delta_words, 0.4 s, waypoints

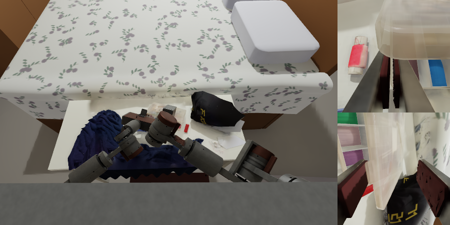R 13 720 398, 21 71 67, 20 -71 68, 47. L -123 785 443, 20 70 68, 96 0 -28, 2. Base. Head 0 60. Camera 827, 0 86 51, 100 0 0

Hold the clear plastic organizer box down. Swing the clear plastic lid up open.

R right 2 up 9 away 7 tipnear 1 ccw 1 tipleft 1 close 1 L right 0 close 2 B500500500 E500499
